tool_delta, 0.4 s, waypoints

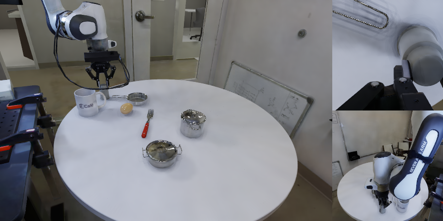R -278 395 864, 2 100 -1, -95 1 -31, 31. Camera 464, 3 52 86, 100 -5 0

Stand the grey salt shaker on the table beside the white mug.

R496501506499498501469
